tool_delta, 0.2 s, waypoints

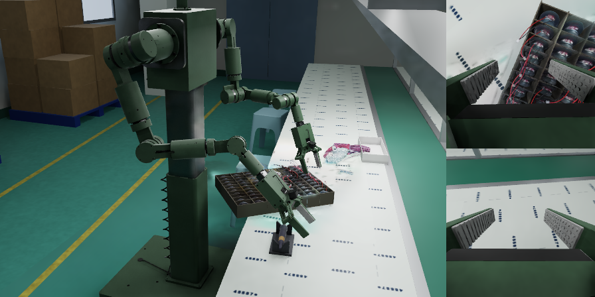R 267 709 1216, 66 69 -28, -37 -2 -93, 85. L 412 802 1902, 28 93 -25, -75 5 -66, 85. Base. Camera 898, 0 34 94, 100 0 0

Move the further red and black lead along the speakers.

R500500500 L490554490490481527500 B500500500
